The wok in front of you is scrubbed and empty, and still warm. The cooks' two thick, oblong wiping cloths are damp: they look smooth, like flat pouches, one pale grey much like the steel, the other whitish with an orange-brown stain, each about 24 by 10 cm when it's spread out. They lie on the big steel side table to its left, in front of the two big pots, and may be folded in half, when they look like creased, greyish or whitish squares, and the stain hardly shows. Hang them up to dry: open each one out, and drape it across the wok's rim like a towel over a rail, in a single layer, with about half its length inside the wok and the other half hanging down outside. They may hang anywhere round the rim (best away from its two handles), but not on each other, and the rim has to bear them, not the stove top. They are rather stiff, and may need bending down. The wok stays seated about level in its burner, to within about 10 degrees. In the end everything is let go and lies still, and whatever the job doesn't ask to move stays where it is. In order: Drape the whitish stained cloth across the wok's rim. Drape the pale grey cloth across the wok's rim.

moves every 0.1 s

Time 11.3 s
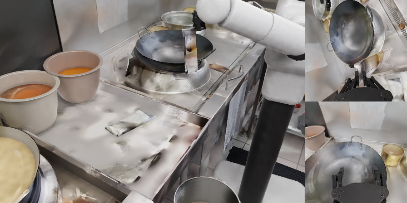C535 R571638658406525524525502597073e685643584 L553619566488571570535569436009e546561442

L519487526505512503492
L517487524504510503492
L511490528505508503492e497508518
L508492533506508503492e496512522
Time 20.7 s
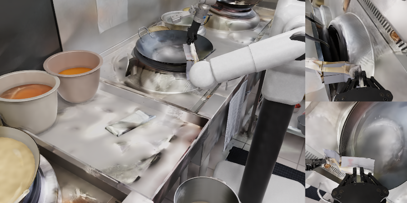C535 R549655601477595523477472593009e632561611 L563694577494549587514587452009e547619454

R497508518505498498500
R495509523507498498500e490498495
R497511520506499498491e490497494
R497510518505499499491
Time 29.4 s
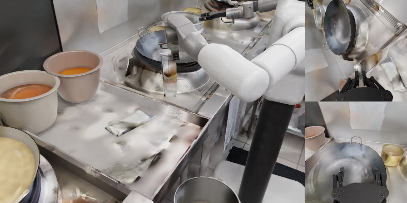C535 R571638658406524524525502597070e699590608 L525631518505564576517575436009e560591395

R501503500 L490511480497500499493e505506495
L488514474495501499493e506506494
L483516469495499498493
L489510480497499499493
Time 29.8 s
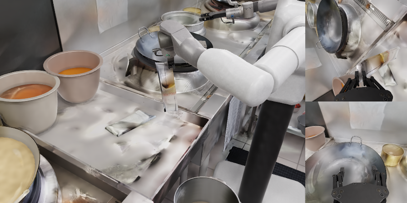C535 R571638658406524524525502597070e699590608 L520636508506569572517571432009e562592393

L490510480497499499493
L489514474496501499493
Re498495502 L484517468495500498493
Re498495502 L490511480496499498493
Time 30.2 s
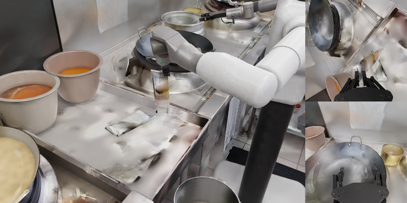C535 R572638658406524524525502597070e699590608 L515641499508572569518567428009e564592392

L491510480496499499493
L490513473495501499493
L488515468495500498493
L489515469494499498493
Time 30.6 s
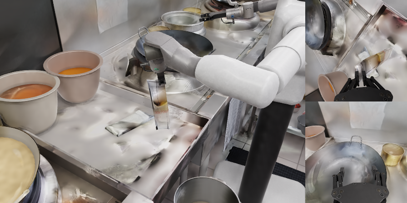C535 R572638658406525524525502597070e699589608 L510647486509578562518560422009e564592391

L490516467493500498493
L492513472495500498493
L491512472495500498493
L492514468493500498493
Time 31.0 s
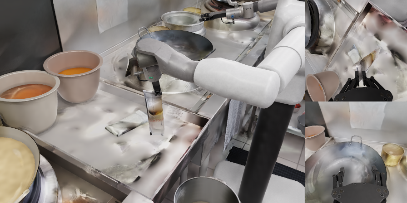C535 R571638658406524524525502597070e699589608 L507652476512582556519554418009e565592391

L492513472494500499493
L492513474495500499493
L491515470494500498493
L493514475494500498493
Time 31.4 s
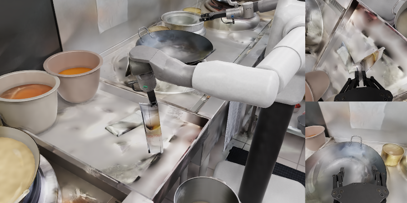C535 R571638658406524524525502597070e699589608 L504657464513586549520546414009e564593392

L495519484494501498493
L496526488493503498493
L499531500494505498493
L501532512495506498493
